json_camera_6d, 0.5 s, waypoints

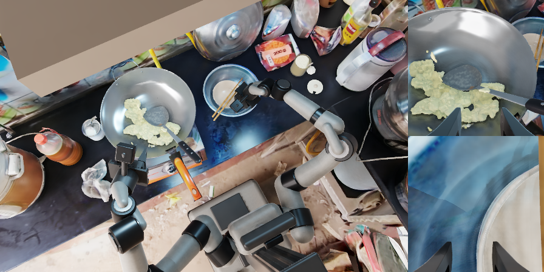R 150 -137 1258, -36 36 86, -70 -72 1, 27. L -178 40 812, 20 -68 70, 97 22 -6, 27. Camera 1231, 0 -27 -96
{"right": {"position": [0.150, -0.137, 1.258], "rotation": [-0.621, 0.598, -0.506, -0.696, -0.718, 0.007], "gripper": 0.027}, "left": {"position": [-0.178, 0.040, 0.812], "rotation": [0.112, -0.698, -0.708, 0.974, 0.218, -0.061], "gripper": 0.027}}

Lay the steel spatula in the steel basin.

{"right": {"position": [0.160, -0.145, 1.185], "rotation": [-0.565, 0.604, -0.562, -0.692, -0.718, -0.076], "gripper": 0.028}, "left": {"position": [-0.178, 0.040, 0.812], "rotation": [0.112, -0.698, -0.708, 0.974, 0.217, -0.060], "gripper": 0.028}}
